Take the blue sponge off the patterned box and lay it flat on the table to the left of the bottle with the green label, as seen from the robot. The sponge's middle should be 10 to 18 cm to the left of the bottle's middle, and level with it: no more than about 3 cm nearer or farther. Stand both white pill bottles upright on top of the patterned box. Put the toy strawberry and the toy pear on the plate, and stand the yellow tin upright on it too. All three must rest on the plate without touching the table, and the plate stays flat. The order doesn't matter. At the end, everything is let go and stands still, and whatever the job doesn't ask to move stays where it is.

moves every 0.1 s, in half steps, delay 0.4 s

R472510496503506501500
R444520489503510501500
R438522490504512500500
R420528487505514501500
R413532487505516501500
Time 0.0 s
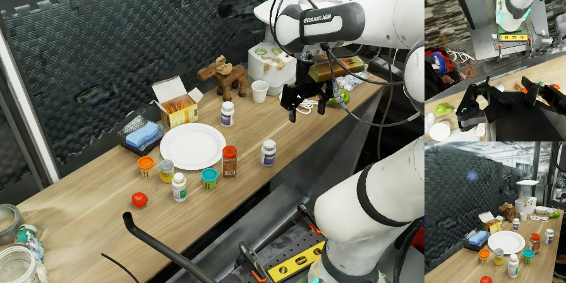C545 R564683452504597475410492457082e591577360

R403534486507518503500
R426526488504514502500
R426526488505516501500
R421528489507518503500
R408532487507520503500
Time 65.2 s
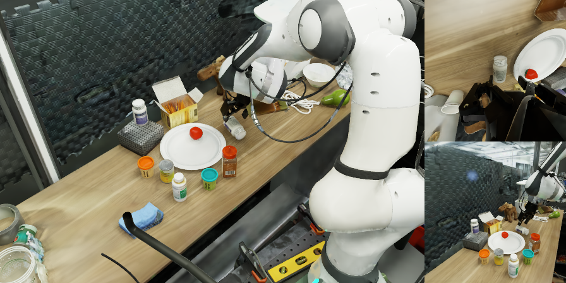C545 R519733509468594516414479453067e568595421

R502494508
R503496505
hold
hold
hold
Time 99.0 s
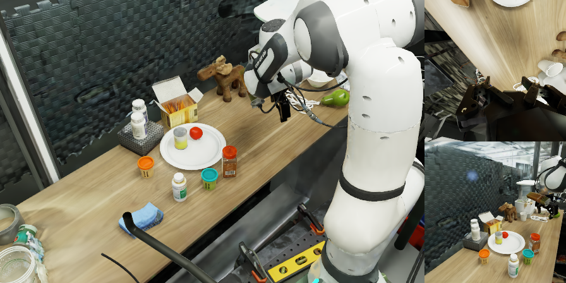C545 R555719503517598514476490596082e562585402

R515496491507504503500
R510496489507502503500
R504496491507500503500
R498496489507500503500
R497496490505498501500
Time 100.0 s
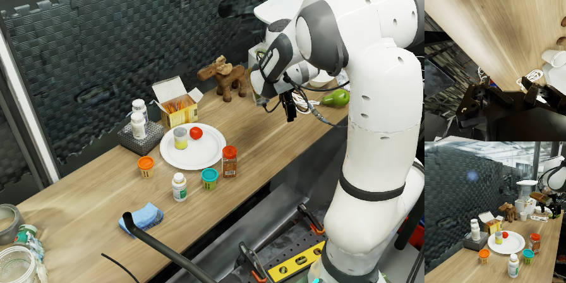C545 R561719503519597514483489598082e563585402

hold
hold
hold
R500502504
R502502503
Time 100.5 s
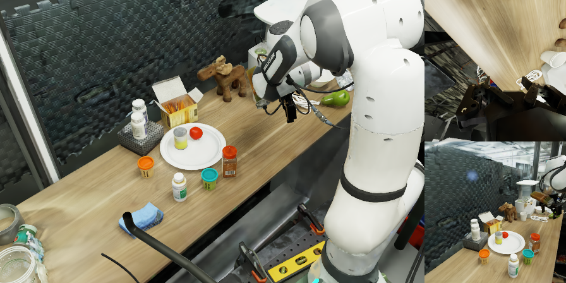C545 R560719501518597516482487597082e565584401

R502502503
R502502503
R500502504
R500502504
R500502504
R500502504
R500502504
R500502504
R500502504
R500502504
R500502504
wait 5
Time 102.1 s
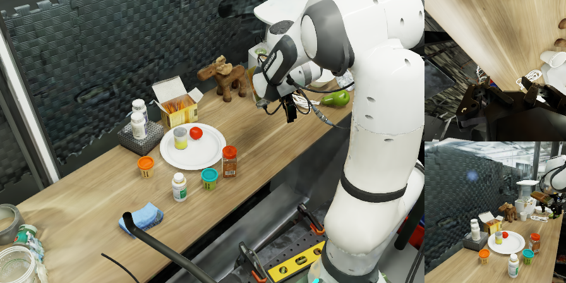C545 R560719502518597517482487597082e565584401

hold
Re473502490
Re444508484
R498502497e419514478
R495504496e406520475
R500506496e400528476
R508504498e399532474
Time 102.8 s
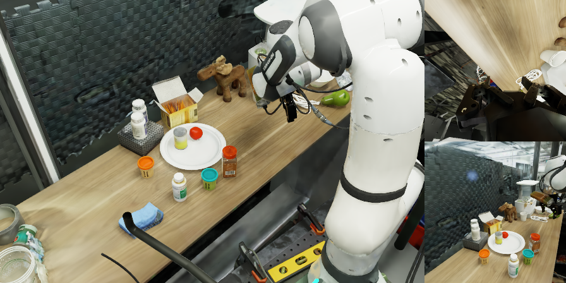C545 R561718502518597517483487598082e562584401

R512500500e400538473
R510498501e405542473
R504496500e408546471
R498494501e411550472
R495494503e412556473
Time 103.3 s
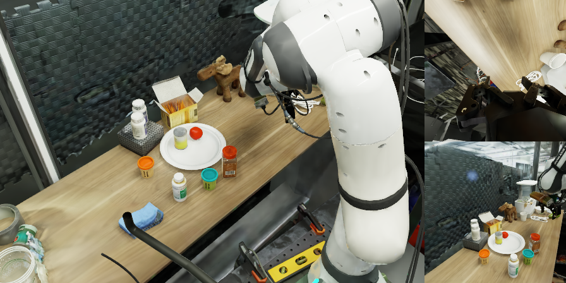C545 R559719502517597516482487597082e547588397

R496496505e415560474
R498500504e416566476
Re418570476
R504502500e423574476
R504502500e428576477
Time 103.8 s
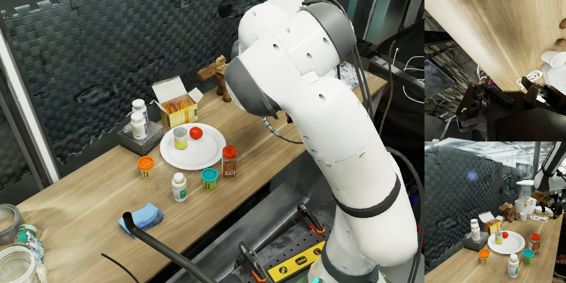C545 R560719501518597516482487597082e531596392

hold
hold
hold
R497500495
R495498496500500507500
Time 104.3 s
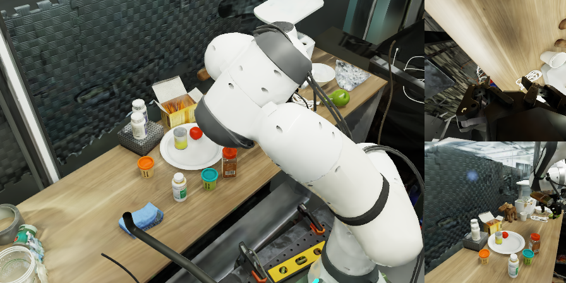C545 R560719502518597516481487597082e518608388

R493498497500500507500
R492500495
R494502494
R494502494
R494502494
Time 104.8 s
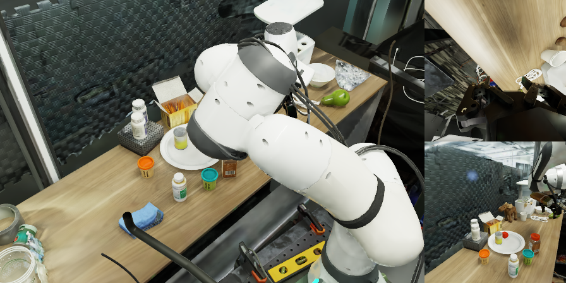C545 R561719502520597517481487597082e514613387

R497502495
R500502496
R501502497
hold
hold
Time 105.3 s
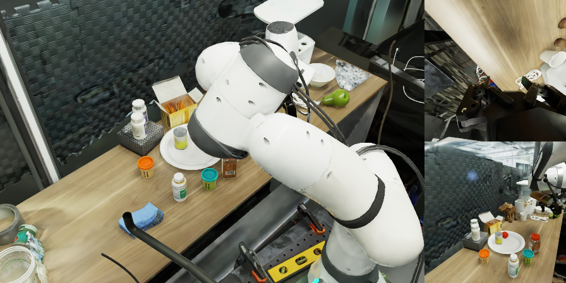C545 R560718502518597517481487597082e514612387

hold
hold
hold
hold
hold
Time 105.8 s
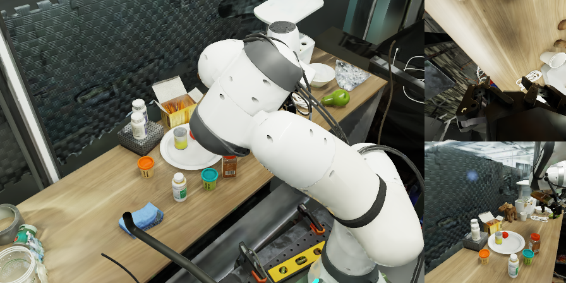C545 R560719501516597516482487597082e515611387

R504502502
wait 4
R527502519
R551504535
R562506542
R572508555
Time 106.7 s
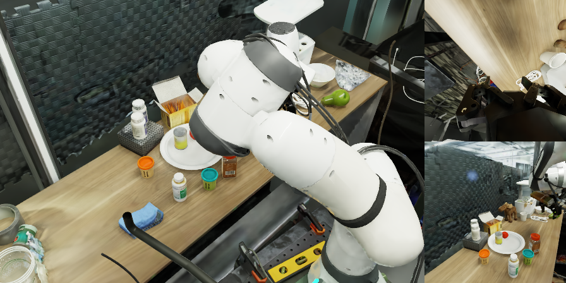C545 R560719502517597517481486597082e515611388

R573508564
R571508569
R555506561
R555508561
R557510561
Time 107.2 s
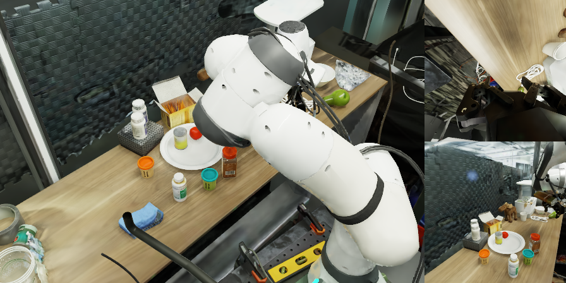C545 R568720505518597517482487597082e517611393

R565512566
R555512558
R560514562
R562518565
R565520571
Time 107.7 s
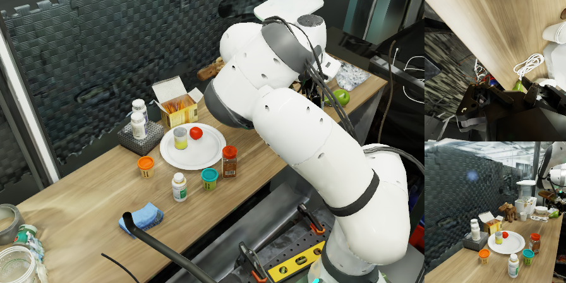C545 R582720515517597517482486597082e523612406

R555520561
R556524562
R555526565
R558530570
R547528560
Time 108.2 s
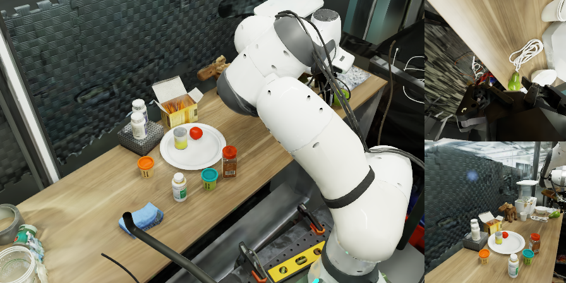C545 R594721525518597518482485597082e529615417

R548532562495498503500
R547532563495498503500
R542532563495498503500
R539534558495498503500
R526532543493498504500
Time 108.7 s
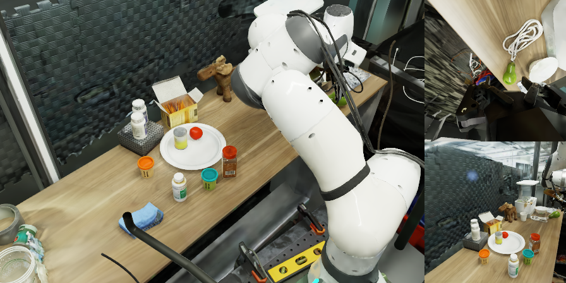C545 R606722535519596519482484597082e536620428

R519532535493498504500
R513530530493498504500
R509530527493498504500
R507530524493498504500
R508530521493498504500
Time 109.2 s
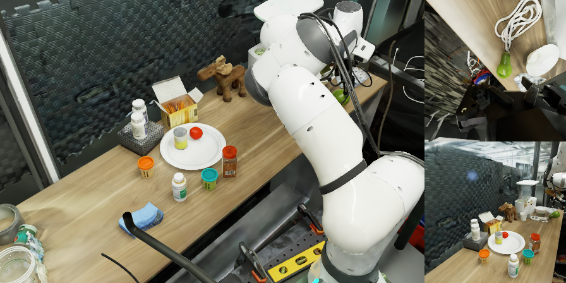C545 R615724544519596519482484597082e543626435

R507530519493500504500
R506530518493500504500
R505530516493500504500
R500528512493500504500
R497528507493500504500
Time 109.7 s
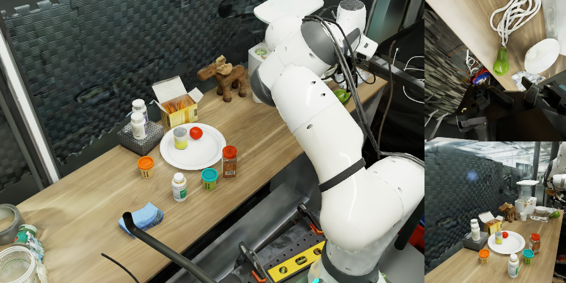C545 R618724548519596520481484597082e547629439

R492528502493500504500
R491528501493500504500
R490528499493500504500
R490526499493500504500
R494522501495502503500
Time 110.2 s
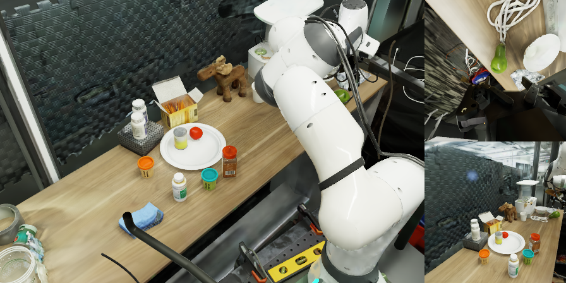C545 R620725551519596520481484597082e549631440

R497516502
R498508504
R499502503
hold
R500494500
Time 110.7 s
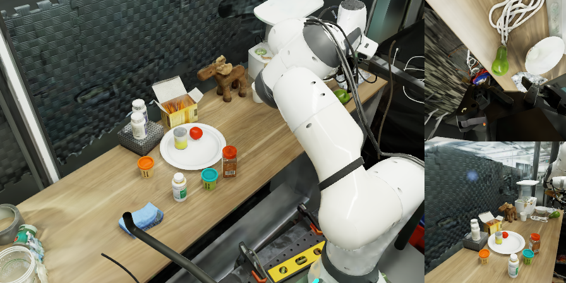C545 R619727550518597517480487597082e549632441

R499494498
R499496498
R501496497
R501496497
R501496497
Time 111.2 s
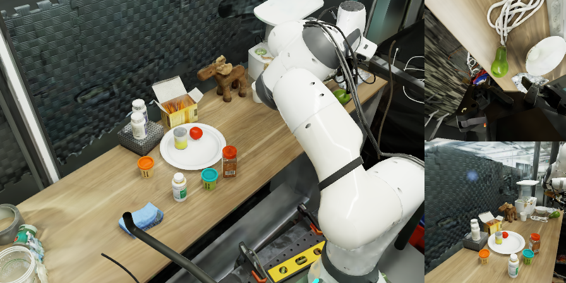C545 R619728551518597517482487597082e549634442

R498496497
R498498497
R498498497
R498498497
R498498497
R496498498
R496498498
R496500498
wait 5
R500528496500508500500
R500558496500514500500
R499578498500516500500
R501592502501512497500
R509586507501508495500
R514574512503504493500
R517556518503502493500
R518544522504500495500
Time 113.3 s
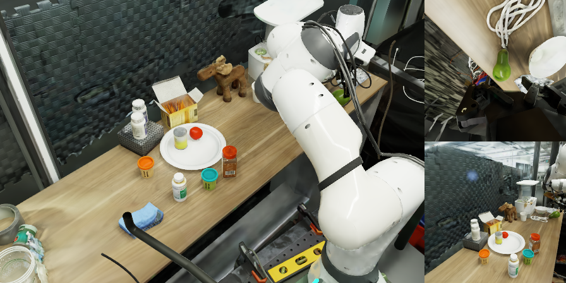C545 R618733549516598515487487598082e549635442

R515534526504500495500
R514528527506500494500
R514524527506500494500
R514522527507500496500
R513522525505500497460
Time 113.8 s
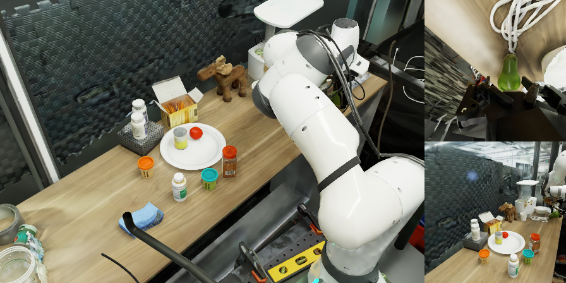C545 R617743547518598513490489599082e548640443

R514522524504500495460
R514520520502500496460
R511514514502500496460
R505508509502500499460
R499510503500500500460
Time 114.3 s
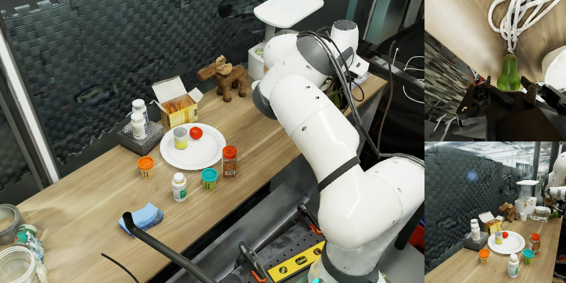C545 R617744548518597514490488599074e548641443

R495480491498500501460
R495450484498500501460
R494408482
R493366484
R487380478
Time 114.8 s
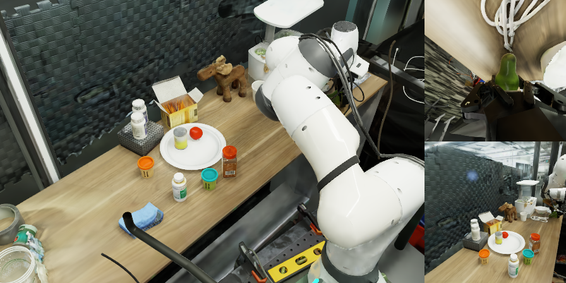C545 R619745551520597516490486598057e550643444

R483412468493500504490
R485450460491500505490
R491474457490502503490
R493482457492502502490
R492482458492500502490
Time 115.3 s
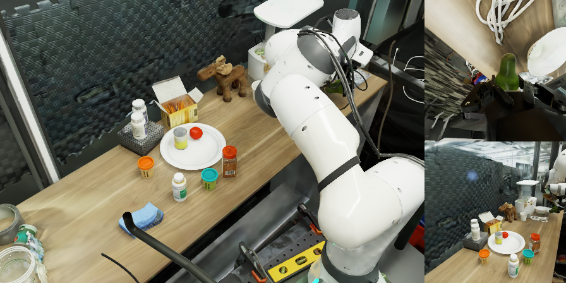C545 R620733554521596519489483598057e549640443

R490480464492500502490
R494482474
R497486483
R502494492
R506500499
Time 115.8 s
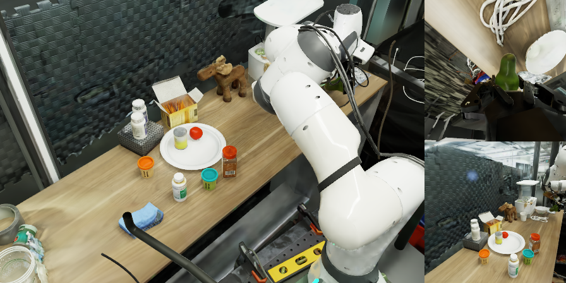C545 R619730551521596517489485598057e548637442

R504504502
R503506505
R501506506
R501506506
R501506506
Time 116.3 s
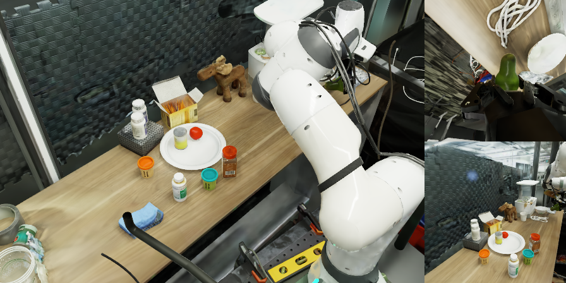C545 R618728548519597515490487599057e547633440

R502506508
R502506508
R502504508
R502504508
R502502508
R504502507
R504500507
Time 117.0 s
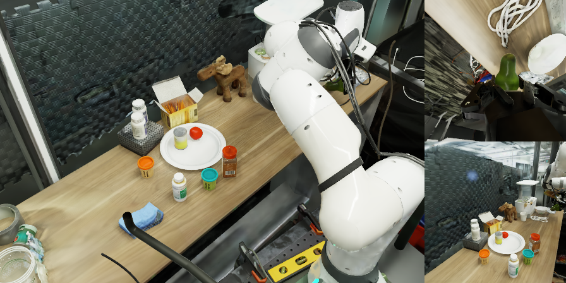C545 R618728548519597514490487599057e547633440

R505500504
R504498502
hold
hold
hold
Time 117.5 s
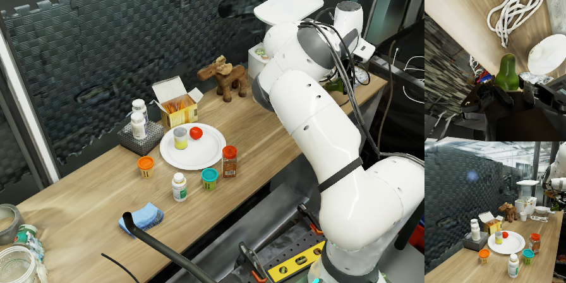C545 R618729548519597514489488599057e547634441

hold
R476498479
R455496459
R448496452
R435492434
R429486424
R425482412504504502490
R442480425505506504490
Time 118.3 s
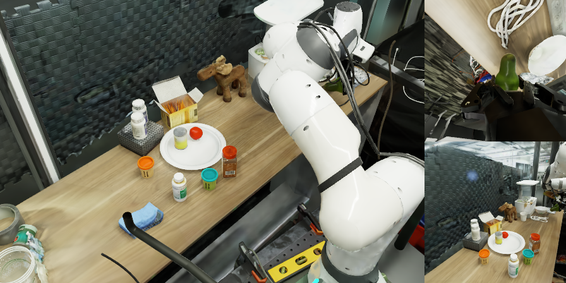C545 R617729548520597514488488599057e546634440

R440482422505506504490
R438482418505506504490
R432482413503506505490
R444484426504506507490
R441484424504506507490
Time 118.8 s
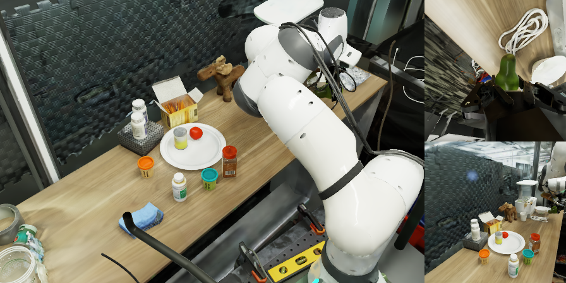C545 R605729539521597514487489598057e535630432

R439484420506506506490
R433484414505506504490
R444484426505506504490
R438486427503506505490
R435486427503506505490
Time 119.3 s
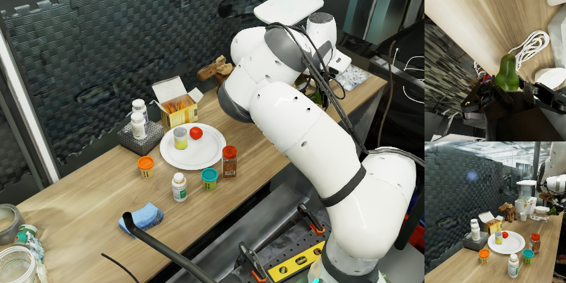C545 R595728529521597514487489599057e527625423

R427486425504506507490
R443486436504506507490
R436486436504506507490
R431486439503506505490
R422486435503506505490
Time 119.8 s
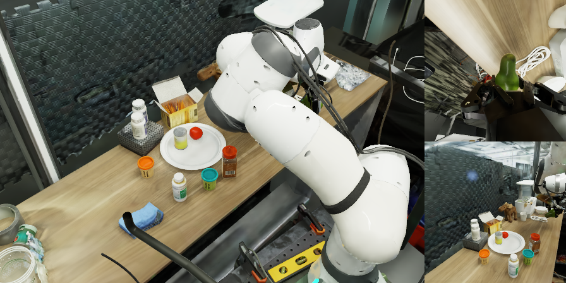C545 R584727519522597514488489599057e520622412

R438486446503506505490
R433488447503506505490
R432488448502506503490
R422488447502506503490
R439488452500506504490
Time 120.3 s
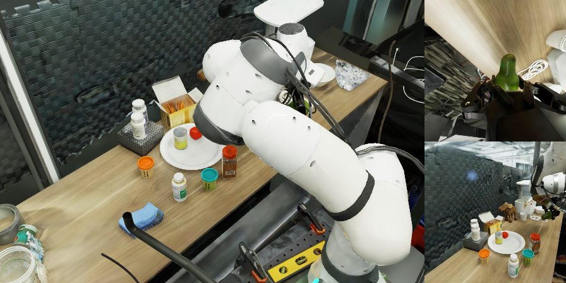C545 R571726511521597514489488599057e515619401

R435488450500506504490
R434488448498506504490
R424488447498506504490
R442488453497504502490
R440488450497504502490
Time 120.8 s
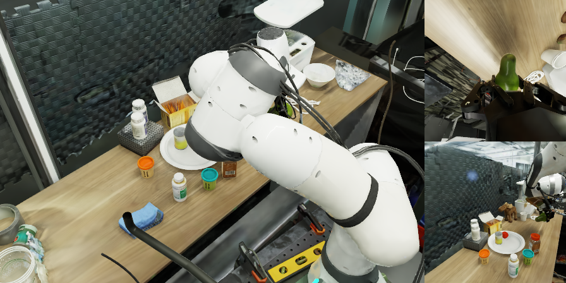C545 R556726506521596516489486598057e511619391

R437488449496506500490
R429488447496506500490
R447488455496506500490
R441488456497506499490
R438486458497506499490
